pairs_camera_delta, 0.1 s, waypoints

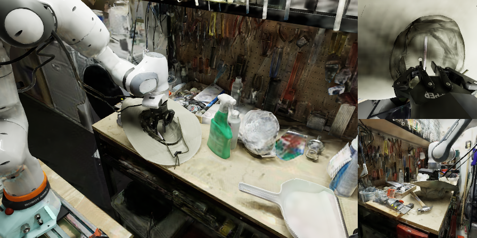R -82 52 1065, 0 81 58, 89 -27 38, 35. Camera 693, 0 -82 -58

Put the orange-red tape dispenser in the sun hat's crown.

position x=+20 y=-61 z=-18 rotation rx=+6.3 ry=-9.9 rz=+3.2 grip=-1
